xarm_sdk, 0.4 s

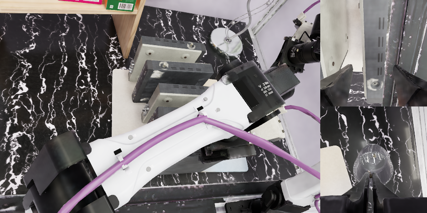R 417 -427 153, 52 -15 -84, -28 -96 0, 5. L 150 -67 220, 0 -37 -93, -100 1 0, 56. Camera 5 202 697, 42 -33 -85, -14 -94 29
right.set_servo_cartesian([417.1, -427.5, 153.3, -179.9, -33.1, -16.3])
right.set_gripper_position(45)
left.set_servo_cartesian([150.2, -67.0, 219.6, -179.9, -21.7, -90.7])
left.set_gripper_position(542)

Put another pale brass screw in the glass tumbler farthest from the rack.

right.set_servo_cartesian([418.0, -430.6, 157.4, -180.1, -34.0, -16.8])
right.set_gripper_position(0)
left.set_servo_cartesian([150.1, -67.9, 222.0, -179.7, -22.4, -90.8])
left.set_gripper_position(541)
